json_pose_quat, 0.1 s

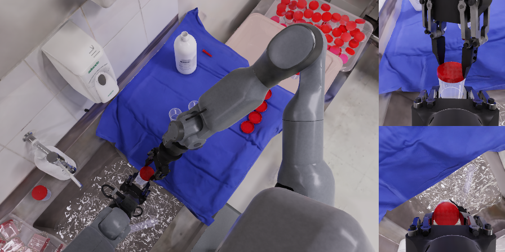R 404 -82 392, 27 44 -85, -83 56 3, 51. L 419 -61 351, 25 -62 -74, -95 -1 -31, 45. Camera 148 26 1498, 21 -28 -94, -80 -60 0
{"right": {"position": [0.404, -0.082, 0.392], "rotation": [0.230, -0.447, 0.853, 0.139], "gripper": 0.051}, "left": {"position": [0.419, -0.061, 0.351], "rotation": [0.125, 0.625, -0.692, 0.338], "gripper": 0.045}}

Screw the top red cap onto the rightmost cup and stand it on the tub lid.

{"right": {"position": [0.405, -0.080, 0.389], "rotation": [0.231, -0.446, 0.853, 0.140], "gripper": 0.010}, "left": {"gripper": 0.042}}
